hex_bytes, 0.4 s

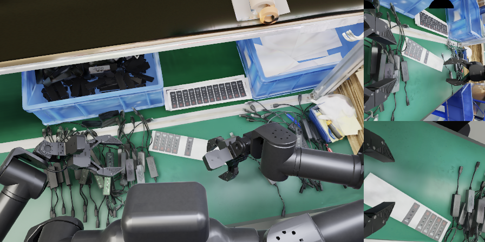R 120 1091 215, -27 96 -8, -41 -4 91, 89. L -200 1053 232, 78 62 13, 12 5 -99, 78. Camera 1151, 0 95 32, 100 0 0

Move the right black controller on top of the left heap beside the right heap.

A089158A27EB7E186B29A800800800800800800484
